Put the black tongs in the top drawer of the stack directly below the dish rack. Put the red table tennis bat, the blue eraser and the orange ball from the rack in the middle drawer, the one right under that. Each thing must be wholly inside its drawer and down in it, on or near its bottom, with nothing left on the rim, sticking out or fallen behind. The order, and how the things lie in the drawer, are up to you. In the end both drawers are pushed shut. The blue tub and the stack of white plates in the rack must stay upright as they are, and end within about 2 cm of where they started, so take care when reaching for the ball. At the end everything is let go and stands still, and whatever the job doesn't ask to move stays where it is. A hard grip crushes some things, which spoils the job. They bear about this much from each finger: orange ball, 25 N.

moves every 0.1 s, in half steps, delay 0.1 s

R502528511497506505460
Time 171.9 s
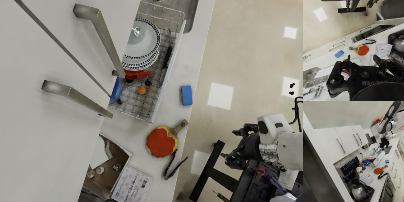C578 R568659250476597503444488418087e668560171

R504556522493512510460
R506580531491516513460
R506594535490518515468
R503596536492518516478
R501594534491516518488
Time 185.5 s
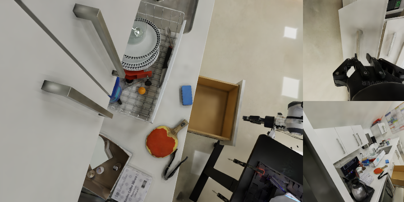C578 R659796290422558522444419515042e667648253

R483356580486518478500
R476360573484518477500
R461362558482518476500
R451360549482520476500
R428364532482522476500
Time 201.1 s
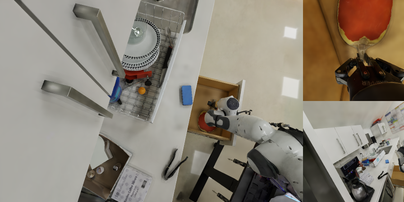C578 R619826313503599512407499536025e620670242

R504498515502494497490
R504498515502494497490
R504498515502494497490
R504498515502494497490
R504498515502494497520
R504498515502494497520
R504498515502494497520
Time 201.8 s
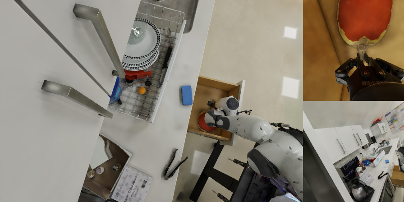C578 R618826313504599512407499536029e621670242

R507500512502494497513
R507500507499494497500
R504500505
hold
hold
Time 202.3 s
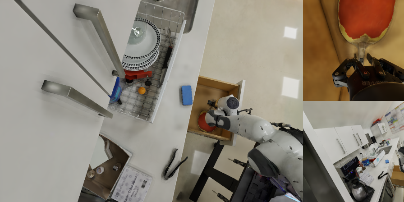C578 R619826315504599513406500533045e621671242

hold
hold
hold
hold
R499448497
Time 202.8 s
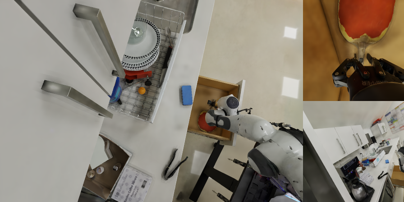C578 R619826315504599512406500533045e621669242

R499400497
R499352497
R498320489
R495352475497498501540
R489348459494496501540
R484346451494492501539
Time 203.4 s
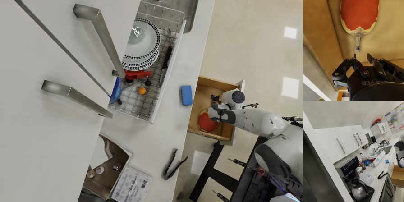C578 R619808320505599514406499534048e619654246

R477336451496490499529
R479368455496490499520
R477364456493488500510
R476362453491486499500
R473348458491484499500
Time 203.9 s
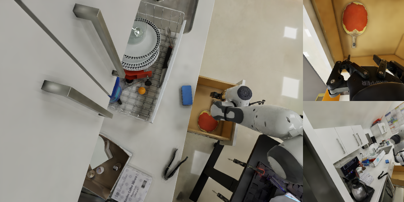C578 R614784319503599513405499531087e616629244

R467336459491484499500
R463330458491482499500
R464332457492482502500
R465334455492484502500
R463340454492484502500
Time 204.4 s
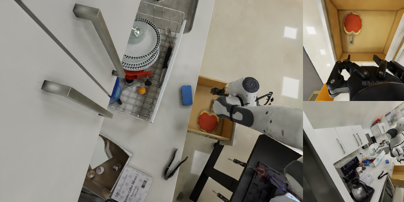C578 R607758319503599510403500523087e613608236

R458342455492484502500
R442350457492484502500
R430358458492484502500
R413374461492484502500
R400390462492482502500
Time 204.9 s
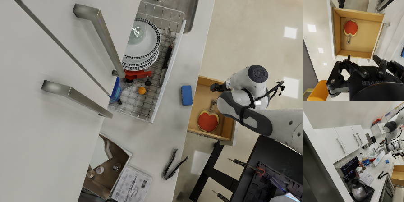C578 R596731317502600506401501513087e613592225

R397416470493484503500
R401438479496486502500
R408454487497488501500
R407468491497488501500
R403476493496488499500
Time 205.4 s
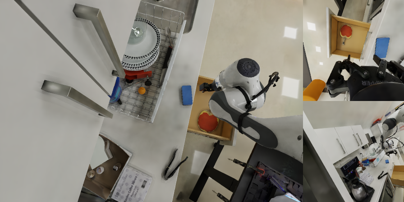C578 R579718313501600503400500505087e612586219

R400484496496490502500
R396504498496490502500
R395522499497490501500
R398534502497490501500
R420550502497492501500
